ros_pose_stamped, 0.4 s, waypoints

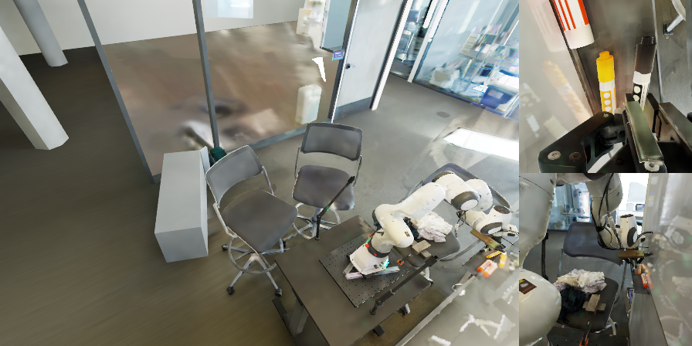R 613 -287 146, 24 -22 -94, 18 97 -18, 15. Camera -1005 -416 1484, 33 67 -66, 90 -44 0
pose: {position: {x: 0.6130, y: -0.2869, z: 0.1455}, orientation: {x: 0.079, y: 0.983, z: -0.102, w: 0.132}}
gripper: {position: 0.0148}

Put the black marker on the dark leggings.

pose: {position: {x: 0.6036, y: -0.2829, z: 0.1748}, orientation: {x: 0.082, y: 0.983, z: -0.103, w: 0.131}}
gripper: {position: 0.0000}
